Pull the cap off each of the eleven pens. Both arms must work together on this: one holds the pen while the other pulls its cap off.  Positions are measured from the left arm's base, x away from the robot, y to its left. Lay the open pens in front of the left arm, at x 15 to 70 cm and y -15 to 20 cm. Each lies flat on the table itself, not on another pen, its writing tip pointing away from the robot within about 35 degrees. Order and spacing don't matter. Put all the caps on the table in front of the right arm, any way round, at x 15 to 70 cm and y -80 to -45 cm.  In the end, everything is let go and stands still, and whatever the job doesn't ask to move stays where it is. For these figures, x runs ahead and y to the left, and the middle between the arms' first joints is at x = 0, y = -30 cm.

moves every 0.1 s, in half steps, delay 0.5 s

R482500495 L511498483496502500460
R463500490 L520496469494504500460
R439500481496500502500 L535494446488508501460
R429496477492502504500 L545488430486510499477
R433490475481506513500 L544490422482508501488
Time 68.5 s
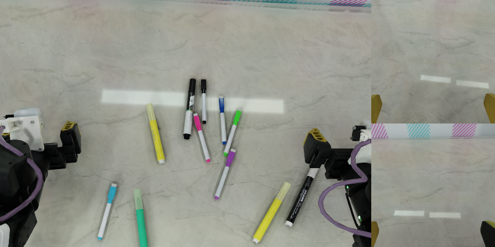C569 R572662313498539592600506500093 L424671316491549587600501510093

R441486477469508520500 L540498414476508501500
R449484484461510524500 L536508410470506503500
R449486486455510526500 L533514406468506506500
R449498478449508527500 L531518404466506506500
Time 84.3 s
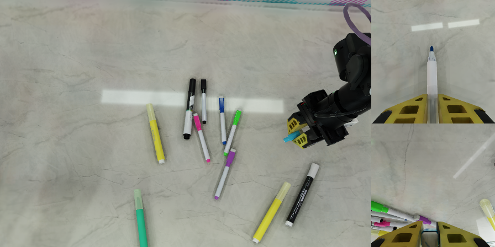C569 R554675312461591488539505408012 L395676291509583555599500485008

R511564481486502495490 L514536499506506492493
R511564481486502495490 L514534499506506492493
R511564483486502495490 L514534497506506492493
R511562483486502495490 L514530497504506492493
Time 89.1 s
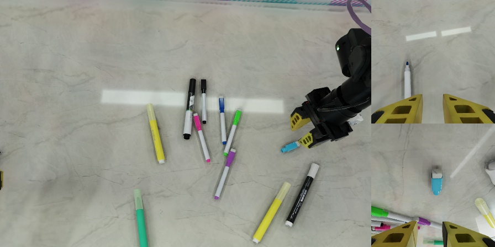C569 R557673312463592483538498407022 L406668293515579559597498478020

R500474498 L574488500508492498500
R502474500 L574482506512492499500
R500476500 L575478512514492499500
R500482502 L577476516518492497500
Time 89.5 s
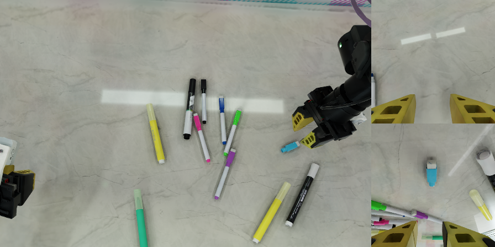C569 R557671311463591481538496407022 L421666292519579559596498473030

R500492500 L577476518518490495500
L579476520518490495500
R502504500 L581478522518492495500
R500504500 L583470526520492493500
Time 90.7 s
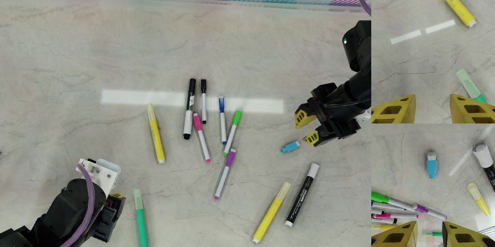C569 R557667311463591483538498407022 L462671283522581555593500463030

R500504500 L611456525521496485500
L611458523519496485500
R500504500 L611458521519498483500
R500504500 L611460521519498483500
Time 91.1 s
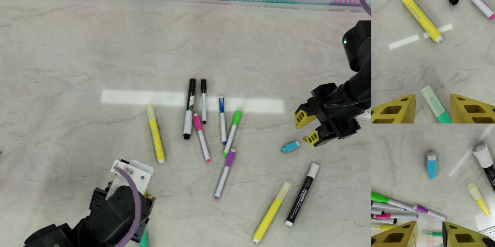C569 R557667311463591483538498407022 L476670284524579557592501461030

L611460519517498485500
L615462516517498485500
L615462514515498485500
L609468509515498487500
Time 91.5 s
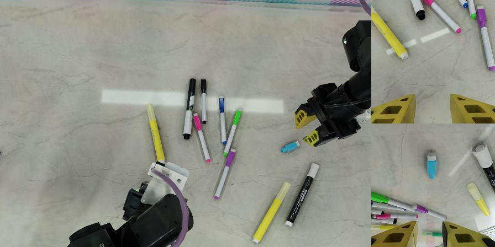C569 R557667311463592483538498407022 L491670283526577559591501459030

L606472507513498489500
L602474505514500491500
L600476503512500493500
L598480501510500496500
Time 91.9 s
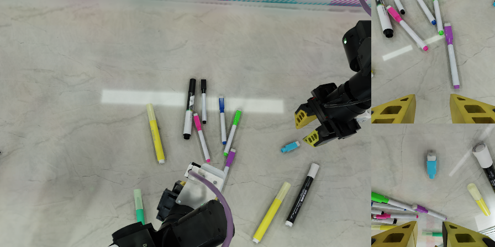C569 R557667311463592483538498407022 L506669284529574560590500456030

L596484499510500496500
L596488497510500498500
L592496497508500498500
L594500495508500498500
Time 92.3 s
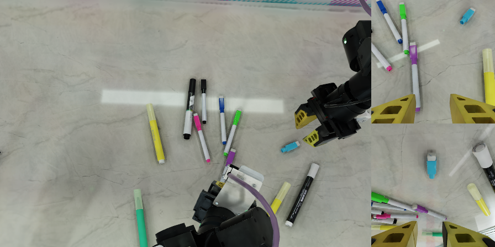C569 R557667311463592483538498407022 L522667284534571562589499454030

L584508496508500498500
L574514496508498500500
L560514495508498500500
L546516498508498500500
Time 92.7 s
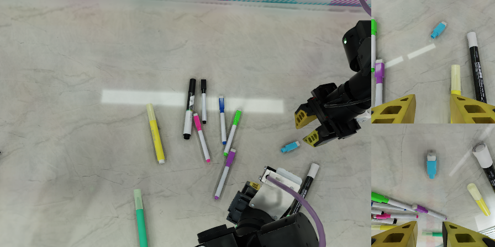C569 R557667311463592483538498407022 L537667283537569563587498451030

L532516498508498500500
L528514501508498498500
L528510501508498496500
L532502500508498494500
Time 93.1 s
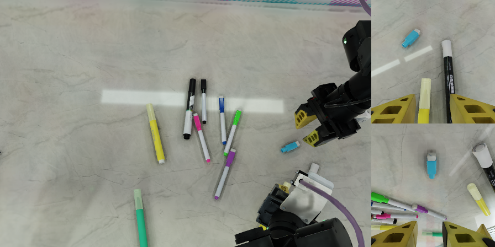C569 R557667311463592483538498407022 L550670282538568563586498449030

L532494500510498492500
L532492500510498492500
L532494500510498492500
L532498502509498490500
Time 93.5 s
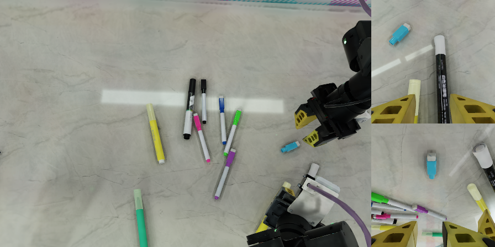C569 R557667311463592483538498407022 L553675282537569563586500449030

L530494503509498490500
L530486503509498490500
L528482503509498490500
L528482503509498490500
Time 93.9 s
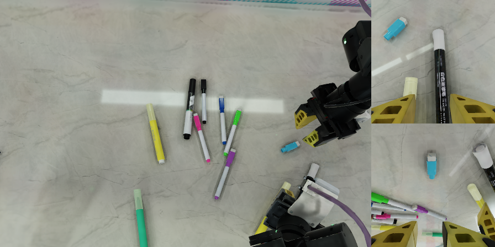C569 R557667311463592483538498407022 L554678282536569562586501449030

L528482503509498490500
L528482503509498490500
L524484503507498490500
L516486503506498492500
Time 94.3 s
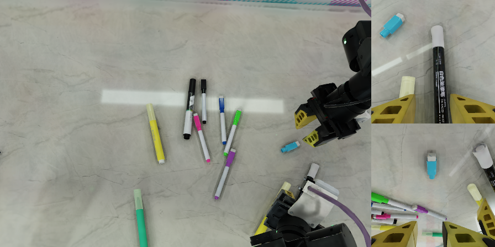C569 R557667311463592483538498407022 L554679281536570562586502449030

L508492504
L504496504
hold
hold
hold
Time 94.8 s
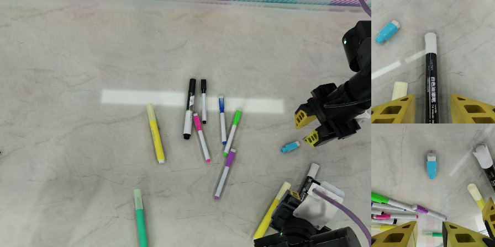C569 R557667311463592483538498407022 L557678281538566564586500449030

hold
hold
L498514498
L498524498
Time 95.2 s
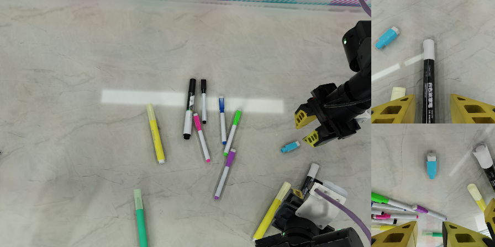C569 R557667311463592483538498407022 L558677282539565566586499450030

L498526498
L496530496
L494530496498498502500
L492530496
L490534494
L490528494
L490526494
L488528495
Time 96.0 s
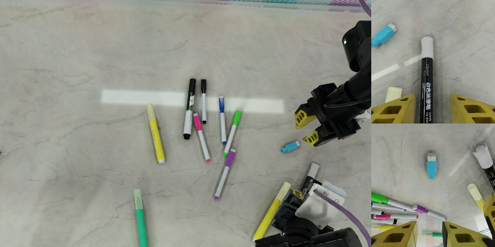C569 R557667311463592483538498407022 L558679282539564566587499450030

L488530495
L486530493498500506500
L484528493498500508500
L484524493498500508500
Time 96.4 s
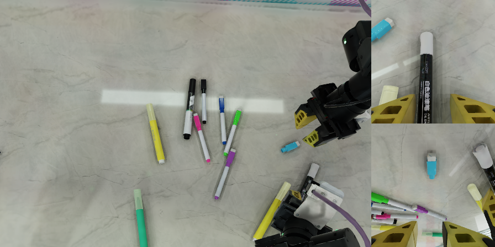C569 R557667311463592483538498407022 L559681282539564566587498451030

L484522493500500506500
L484522493498500506500
L486520495498500506500
L492510496
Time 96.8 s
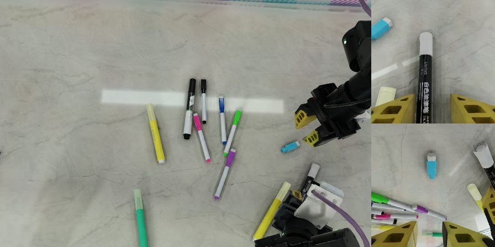C569 R557667311463592483538498407022 L559682282539564566587497451030

L494506498
L496506498
L496506498
L496506498
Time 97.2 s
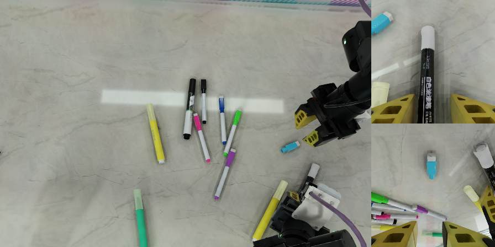C569 R557667311463592483538498407022 L558684282538564566587498451030

L496506498
L496506498
L496506498
L496506498
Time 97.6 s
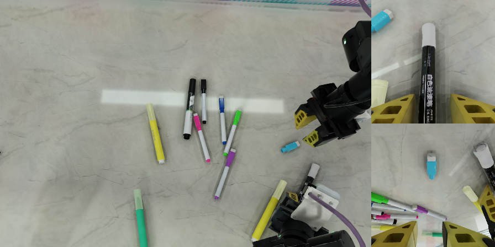C569 R557667311463592483538498407022 L558684281538564566587499451030

L496506498
L496506498
L496506498
L496504498
L496506498
L496504498
L496504498
L496504500
L496504498
L496504498500500502470
L496504498500500502470
L498504498498502502487
L498504498498502502487
L498504498498502502487
L498492498
L498478498
L494452500
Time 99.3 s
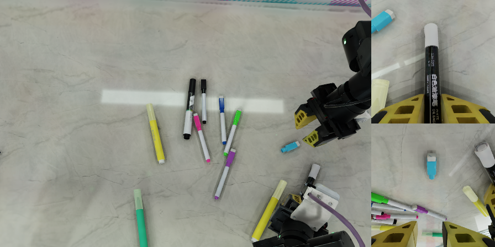C569 R557667311463592483538498407022 L558684282538564567588499452014

L492424502
L478406509500512500490
L469388518500524496490
L461382526502534492490
L466374542503540484490
R494498496500500504520 L472374551507544476490
R488498493498502506520 L483374553508550468490
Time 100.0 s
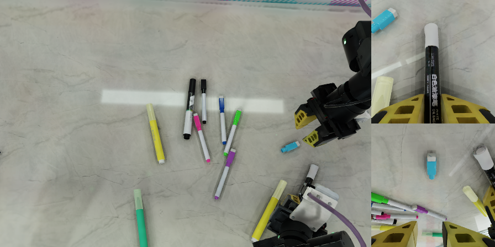C569 R557667311463592483538498407022 L556684281536566566587501451014

R471494487497506514511 L488378549510556463490
R457488484497510522500 L492378548512558463490
R447480483495516530500 L494380548514560461490
R437470485498518534500 L492382548516562461490
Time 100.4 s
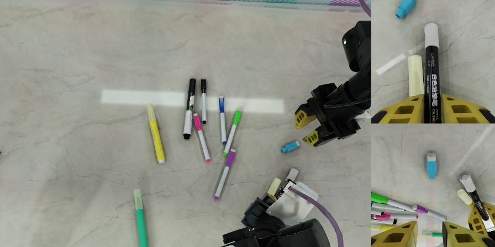C569 R557667311463592483538498407026 L542681281536574556579507439014

R429460489502520536500 L488384547518562461490
R428452494504520538500 L488384545518560463490
R442446501507516530500 L508388536520548465490
R446448507509514528500 L509390530522544465490
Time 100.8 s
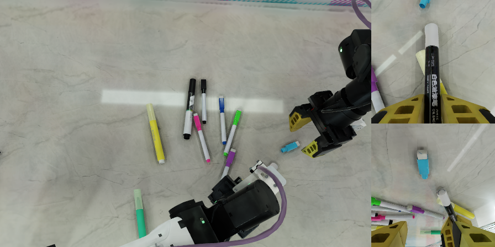C569 R555670307459589479536494407041 L530679287547578542565502424014

R450452504509514526500 L505398526520540469490
R450454500507514526500 L499402526519538471490
R458454504507510522500 L503404530519528473490
R460452508511508517500 L505406526519524475490
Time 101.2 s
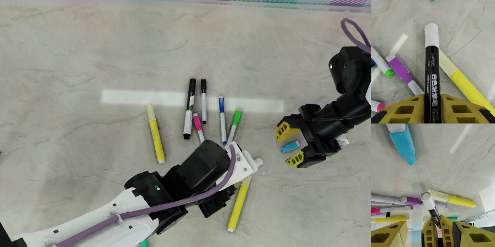C569 R547673303446581476529491405041 L520677293558577527547495412014

R462454506511506515500 L511406523521522475490
R462456502511506513500 L511404525521520475490
R466456504511506511500 L511406529521514475490
R468454506511506511500 L515406527521512477490
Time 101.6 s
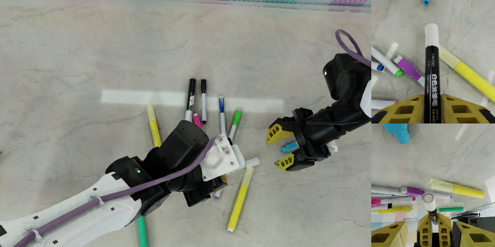C569 R542673301438575478524492403041 L516675294565574517533493406014

R468454508510504509500 L521408525521510477490
R470456505510504509500 L523408525519508477490
R472456503510502509500 L523408527519506475490
R474456503510504509500 L523408527519506475490
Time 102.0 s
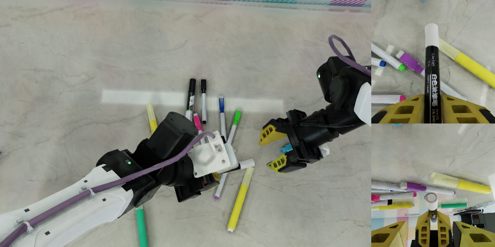C569 R538673301435573479523492403041 L514675295567574512527492404014

R478454505510504509500 L523414527519504479490
R482454505510502509500 L521434525517504483490
R484452507510502509500 L519458521511502487490
R484454507510502509500 L511482513508500494490
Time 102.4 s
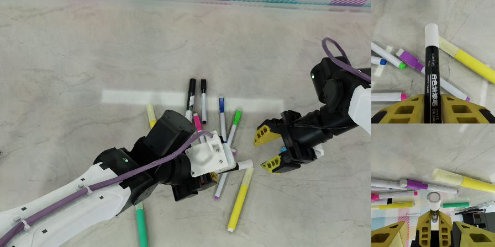C569 R535674301435573479522492403041 L514675294567573511525492403014

R484454507510502509500 L504494510
R486458507510502507500 L502498506
R490472504506500506500 L502500506
R496488502 L500500504
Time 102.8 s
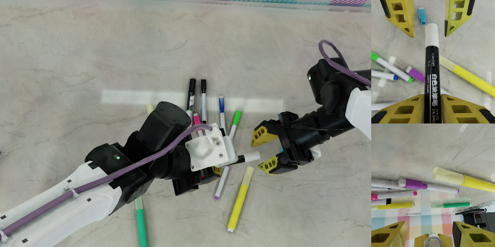C569 R534674300435573479522492403041 L515665296573567513522495403014

hold
hold
hold
hold
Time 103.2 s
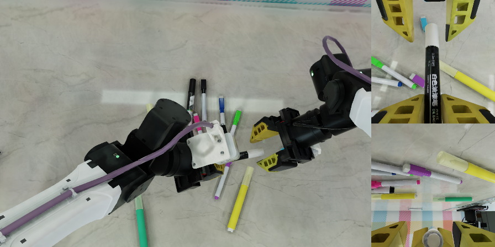C569 R533669301432572483521497402041 L516663297574565514521497402014

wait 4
R500504500
R500506498
R502506498
R502506498
R502506498
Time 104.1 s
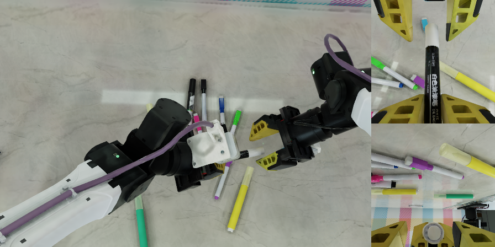C569 R532667302431571484521498402041 L516663298575565515522497402014

R500506498
R500506498
R500506498
R500504500
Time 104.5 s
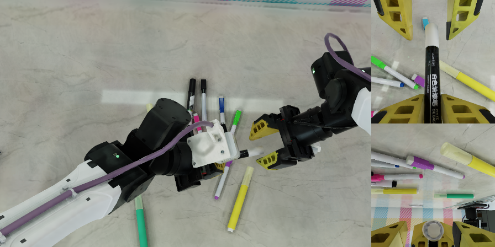C569 R532667302431571484521499402041 L516663298574565515522498402014

hold
hold
hold
hold
